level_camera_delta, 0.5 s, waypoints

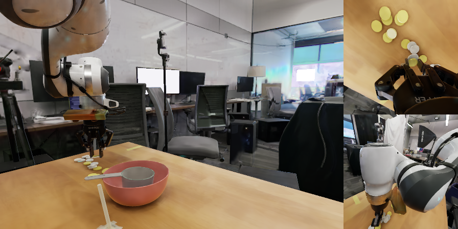R -285 245 736, 0 100 0, -100 0 2, 27. Camera 285, 0 14 99, 100 2 0

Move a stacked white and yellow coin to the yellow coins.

R554487454500517501489
